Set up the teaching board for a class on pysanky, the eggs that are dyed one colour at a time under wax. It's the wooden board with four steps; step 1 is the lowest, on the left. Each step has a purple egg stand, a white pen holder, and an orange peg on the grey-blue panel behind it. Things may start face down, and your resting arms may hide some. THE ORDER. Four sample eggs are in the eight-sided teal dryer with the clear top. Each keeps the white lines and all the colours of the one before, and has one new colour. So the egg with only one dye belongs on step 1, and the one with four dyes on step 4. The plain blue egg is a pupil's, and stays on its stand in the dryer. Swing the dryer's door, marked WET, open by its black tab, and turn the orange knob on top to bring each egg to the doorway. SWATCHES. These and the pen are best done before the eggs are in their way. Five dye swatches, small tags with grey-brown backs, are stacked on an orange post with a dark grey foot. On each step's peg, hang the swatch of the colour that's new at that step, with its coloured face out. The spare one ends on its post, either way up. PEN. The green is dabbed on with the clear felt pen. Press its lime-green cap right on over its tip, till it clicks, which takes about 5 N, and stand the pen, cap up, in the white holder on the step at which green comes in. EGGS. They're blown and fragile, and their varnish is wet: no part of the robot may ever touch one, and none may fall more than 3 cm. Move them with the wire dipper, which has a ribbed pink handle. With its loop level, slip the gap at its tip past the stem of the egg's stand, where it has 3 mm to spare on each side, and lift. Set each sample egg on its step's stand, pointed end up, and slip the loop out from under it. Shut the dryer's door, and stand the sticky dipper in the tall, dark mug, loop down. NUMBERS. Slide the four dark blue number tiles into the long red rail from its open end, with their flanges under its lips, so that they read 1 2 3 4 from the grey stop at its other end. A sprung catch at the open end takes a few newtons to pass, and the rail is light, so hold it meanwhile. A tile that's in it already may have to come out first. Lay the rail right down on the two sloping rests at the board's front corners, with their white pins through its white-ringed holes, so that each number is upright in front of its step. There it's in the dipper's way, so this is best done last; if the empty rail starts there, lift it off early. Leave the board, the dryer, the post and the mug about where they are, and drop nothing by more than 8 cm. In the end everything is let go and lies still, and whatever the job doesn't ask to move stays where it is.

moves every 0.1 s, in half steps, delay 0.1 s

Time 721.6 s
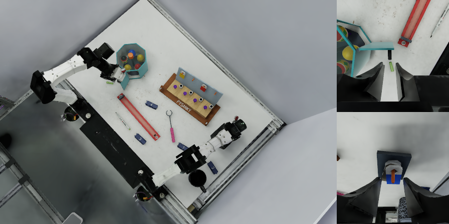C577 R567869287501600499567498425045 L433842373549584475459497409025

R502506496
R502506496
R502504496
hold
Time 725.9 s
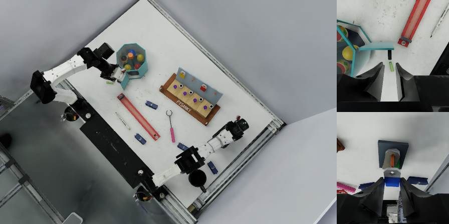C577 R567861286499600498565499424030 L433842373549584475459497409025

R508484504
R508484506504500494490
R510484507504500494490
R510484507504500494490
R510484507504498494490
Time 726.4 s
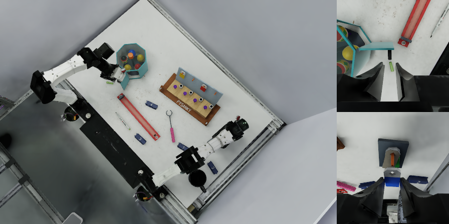C577 R567861286499600498565499424030 L433842373549584475459497409025

R508486506502498494490
R506490504
R504496502
hold
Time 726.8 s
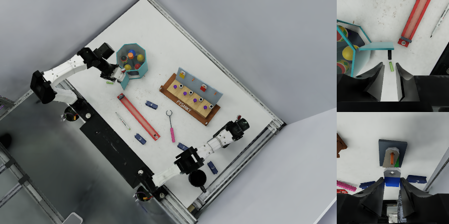C577 R568859287501600499565498424030 L433842373549584475459497409025

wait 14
R494500502500502500490
R484498503500504502490
R464498508502512502490
R441500513502518502490
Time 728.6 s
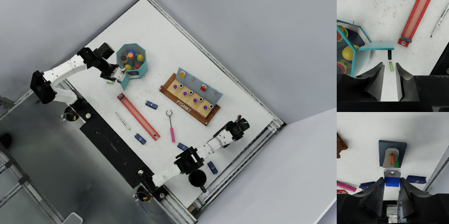C577 R568859287502600499565498424030 L433842373549584475459497409025

R415506522502524504490
R406508533504528500490
R422510534506526500490
R426526530506528500490
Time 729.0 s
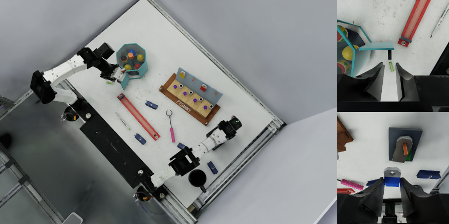C577 R557860289500600498560498420030 L433842373549584475459497409025

R432538529506530500490
R435544523504528502490
R443544523504524502490
R457540524506520500490
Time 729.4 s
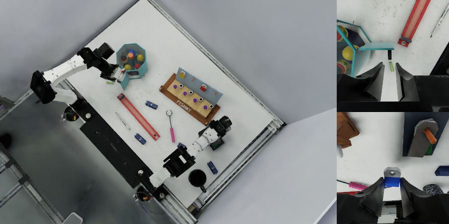C577 R547865291500600498551498414029 L433842373549584475459497409025

R465538518506518500490
R469532514506516500490
R473526515504512500490
R475522511504510500490
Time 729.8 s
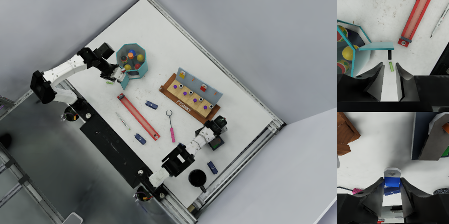C577 R544871293501600499546499411029 L433842373549584475459497409025

R478520509504508502490
R478520505502506502490
R480516503502506504490
R478516503502504504490
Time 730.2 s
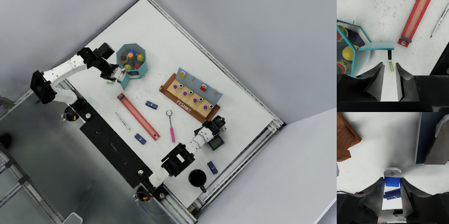C577 R543873294502600500544499410029 L433842373549584475459497409025

R478520501500504506490
R476520499500504506490
R476518499500504506490
R474518497500504506490
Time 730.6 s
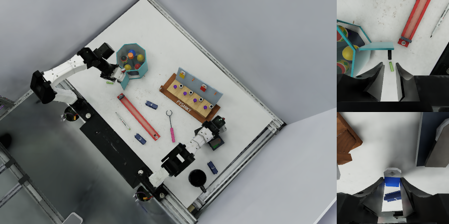C577 R544874295504600501544500410029 L433842373549584475459497409025

R474516497498504508490
R474512499498504508490
R476510499500504508490
R476510497498504508490
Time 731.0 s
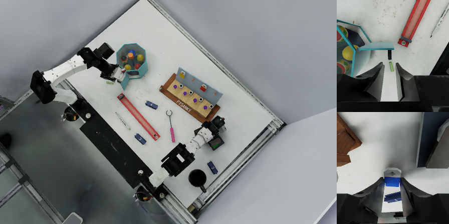C577 R543875295503600501544500410029 L433842373549584475459497409025

R482508497500502506490
R492502500
R496500500
hold
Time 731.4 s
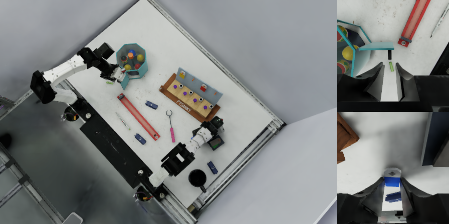C577 R541876294501600501542500409029 L433842373549584475459497409025

hold
R500500500500500500514
R500500500500500500514
R500500500500500500513
hold
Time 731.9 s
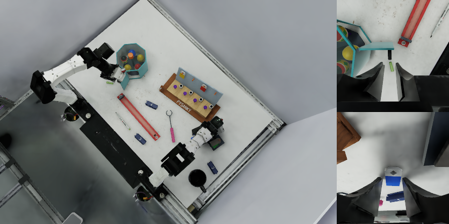C577 R540876295500600501542501409041 L433842373549584475459497409025

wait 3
R500496498
R500490498
R504478498
R506466496
R524448495
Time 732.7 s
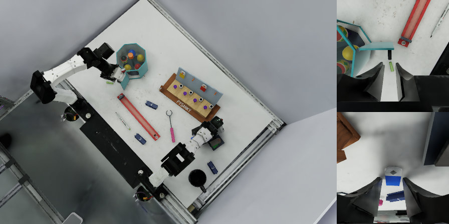C577 R540876294499600501542501409042 L433842373549584475459497409025

R546430498500498496500
R578418496502496494500
R595418485498494496500
R600442469494494502500
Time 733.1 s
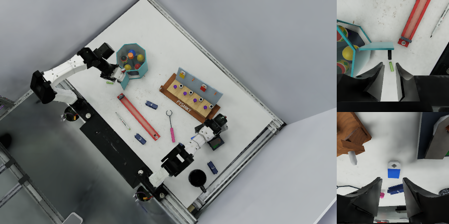C577 R546866297503600504543502410042 L433842373549584475459497409025

R588472460488492507500
R566494457485492511500
R538502464485490511500
R534502470489492509500
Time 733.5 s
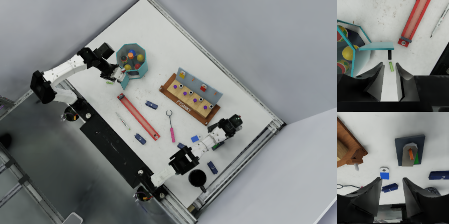C577 R561859295504600504543502410042 L433842373549584475459497409025

R533500474492492506500
R541504476492494504500
R539508476492496504500
R529512477492496506500
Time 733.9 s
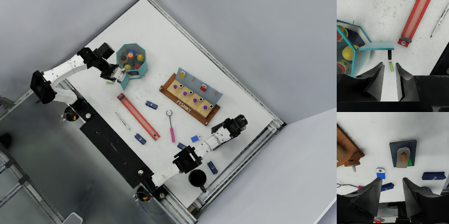C577 R566857294503600502545501411042 L433842373549584475459497409025

R523514477494496506500
R521516477494496506500
R525518479494496504500
R527518481494498502500
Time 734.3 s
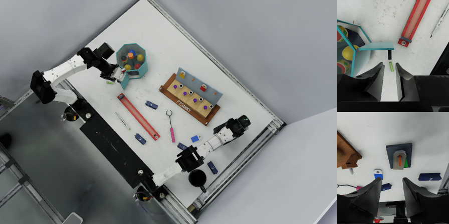C577 R568857293502600501546500411042 L433842373549584475459497409025

R521522483496498502500
R515524483496498502500
R515522483
R515522483
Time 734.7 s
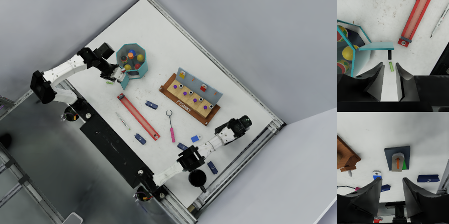C577 R569858293502600501546500411042 L433842373549584475459497409025

R513522485
R513522485
R513522485
R511520485
R507518488
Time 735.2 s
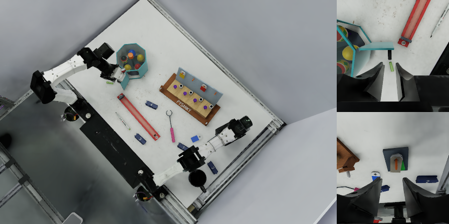C577 R570859292502600501547500412042 L433842373549584475459497409025

R504510496
hold
hold
R500496504
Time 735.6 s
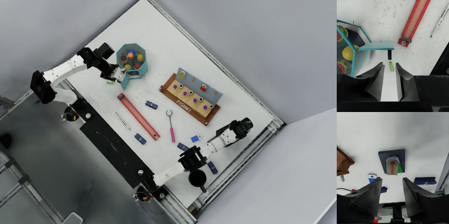C577 R571861290501600499547499412042 L433842373549584475459497409025

R500496504
R500494504
R500496502
R500494502
R500496502
R500496502
R500496500
R502496500
R502496500
R500496502
R500496502
R500496502
R502496500
R502496500
R500498500
R500502502
R500508502
R502516500
R502528500500502500500
R498538498
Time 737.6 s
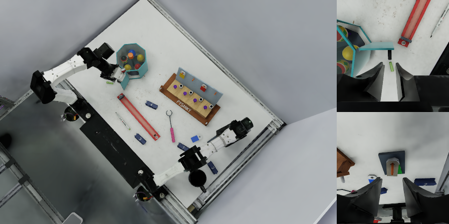C577 R572862291502600500547499412042 L433842373549584475459497409025

R496532498
R498530500
R500526500
R498528500498504502500
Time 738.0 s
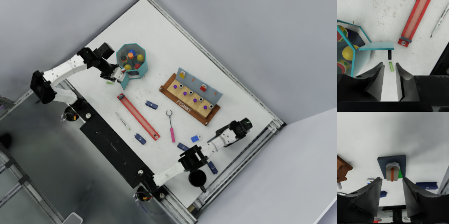C577 R572866291501600500547499412042 L433842373549584475459497409025

R496526498
R496526498
R496532496
R494534496
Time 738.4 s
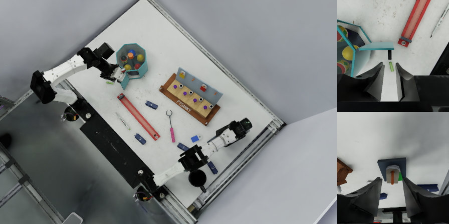C577 R572867291502600500547499411042 L433842373549584475459497409025

R492534496
R492532496
R492528496498504504500
R492526494496504504500
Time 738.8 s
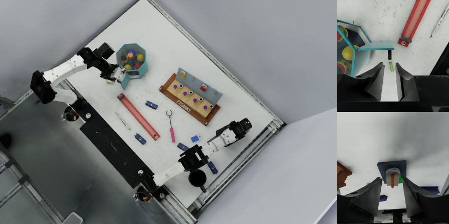C577 R573869291503600500546499411042 L433842373549584475459497409025

R492522494498504504500
R492520496
R490520493498502504500
R492514496
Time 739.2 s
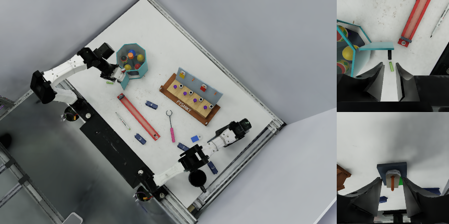C577 R572870291502600500546499411042 L433842373549584475459497409025

R496506500
hold
hold
hold
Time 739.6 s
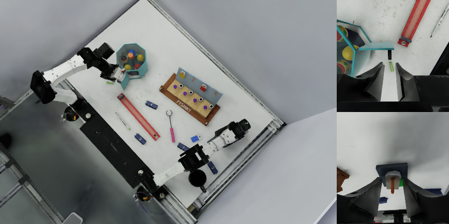C577 R572872291501600499545499411042 L433842373549584475459497409025

R500500498498500502460
R500500498498500502460
R500500498498500500472
R500500500500500500472
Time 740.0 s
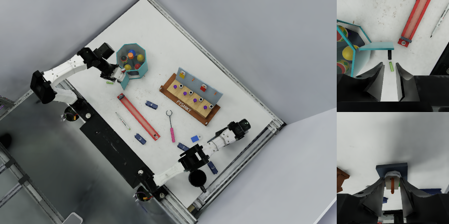C577 R572872291501600499545499411029 L433842373549584475459497409025

R500500500500500500472
R500498500
R500498500
R498492500
R500488500
R500482500
R500474500
R500470500
R498468500
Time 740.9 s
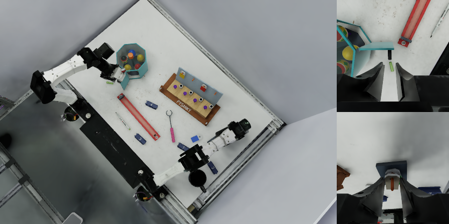C577 R572870291501600499545499411029 L433842373549584475459497409025

R498464500
R498464500
R498462500
R496464498
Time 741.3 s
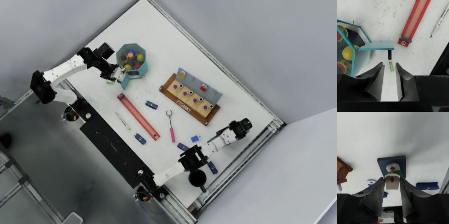C577 R572865291502600499545499411029 L433842373549584475459497409025

R494470498
R494476498
R494482498
R496488498
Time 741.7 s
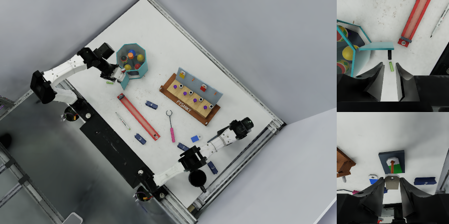C577 R572860291502600500545499411029 L433842373549584475459497409025

R494494498
R496496500
hold
hold
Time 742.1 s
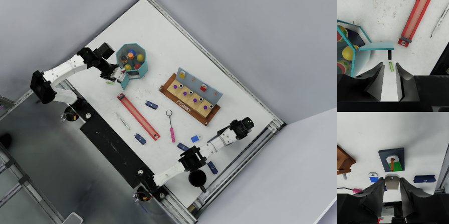C577 R572859290501600499545499411029 L433842373549584475459497409025

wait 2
R494498504502502502490 L504498496502498498500
R488496507504502502490 L509494490504498496500
R467492516510504503490 L519488479509496490500
R449488523514508505490 L528482467511494485500
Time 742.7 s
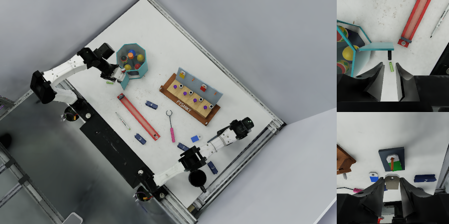C577 R571859290501600499544499410029 L434842372549583475459497409025

R426476536522510505490 L538478456515492479500
R423450556532510498490 L546474456517486475500
R435442561534510494490 L546478466515484477500
R435444565536510494490 L550478469517482475506
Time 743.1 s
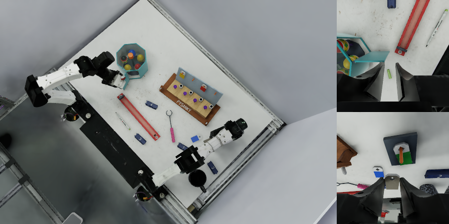C577 R560860291494600501540504408029 L438839363556580479457507410025

R433454563536512496490 L554478471517480473506
R419466560536514502490 L560478463520480469505
R435468553530510500490 L549476480515480473500
R437462557532510498490 L553474485516476471507
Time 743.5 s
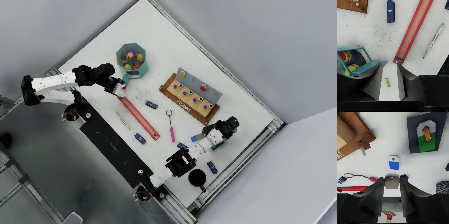C577 R549856297493599512534514407029 L443837354564575485459517410031

R435460557534512498490 L557474483516474469507
R419462556536512502490 L564476469518476467505
R433462549532510502490 L553476477516480469500
R435460555534510500490 L557472485514476465507
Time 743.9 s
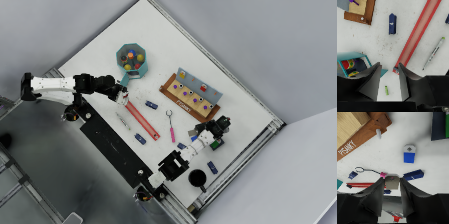C577 R539854302493597522528523407029 L449836347571570492464527411037

R433462557536512502490 L559472483516474463507
R417464556536512504490 L566472471516474461506
R431464549532508502490 L557474475514480467500
R433460553534510502490 L559478481512476465507
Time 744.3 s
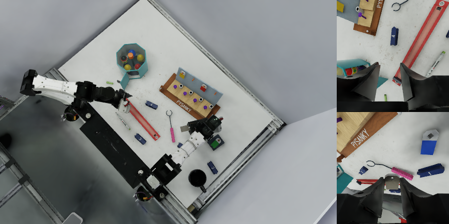C577 R528851307493595532522533408029 L455835340578562499470537412044

R431460555534510502490 L559478481514474463507
R417464554536512506490 L564478467514474459505
R431464549532508504490 L551478473510480464500
R433460549534510504490 L555474475510476460500
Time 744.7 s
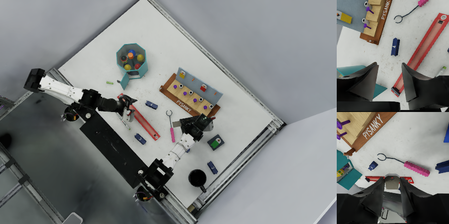C577 R518848312493591541517542411029 L462836333584554507477547415051

R433460551536512504490 L561472473510474456500
R432468547532510504490 L562476469510476456500
R432464547532508504490 L562482465510480458500
R448462545532508504490 L559474479510478458500
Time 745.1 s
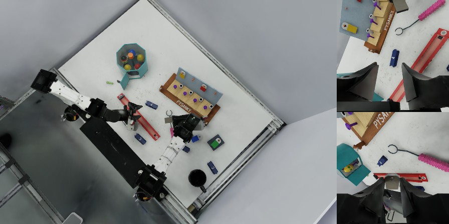C577 R508845317494587550511550414030 L469838326589543514486555418051

R458470538528508503490 L557468485508480460500
R466474530524506501490 L551468489508482466500
R475476525520502499490 L546460492504484468500
R481478519518502499490 L542454494502486470500
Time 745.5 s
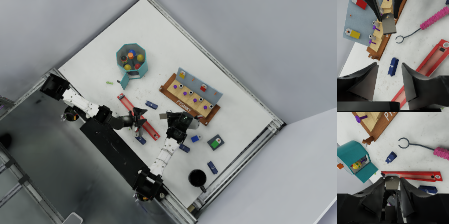C577 R502843321495583556506556418030 L475841322592534520495561421051

R485480515516500497490 L538452492500488470500
R487484511514500497490 L528454493499490476500
R489486509512498495490 L526458497497492478500
R492486508512498495490 L526460499497492480500
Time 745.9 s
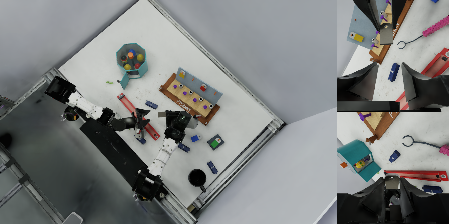C577 R501842323495581558504559419030 L479841321593528522500563422051

R494488506512496495490 L530464502497492482500
R492488506512496495490 L526468503499492484500
R494488506510496495490 L524468505499492486500
R494486506510496495490 L522466505497492486500
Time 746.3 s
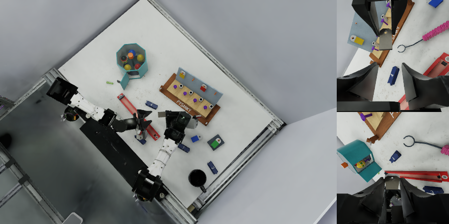C577 R500842323495581559504559420030 L481840320594527522501563422051

R496488506508498496490 L520466507497492486500
R498496504 L518468507497492486500
L514472509497492488500
L514472509497492488500
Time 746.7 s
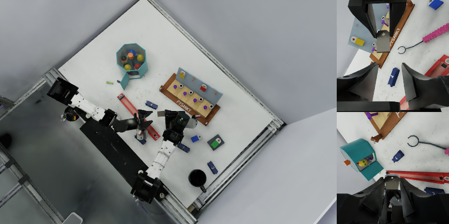C577 R500840323497578563507563423030 L482840320594526522501563422051

L512472509497492488500
R498504498 L512472507497492488500
R498504498 L512474507499494488500
R498504498 L508480506498494492500
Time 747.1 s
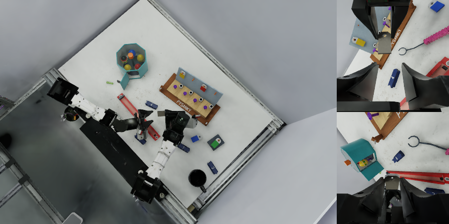C577 R500840324497577563507563423030 L483839320594524523503562422051

L504490506500496496500
L500496504
hold
hold
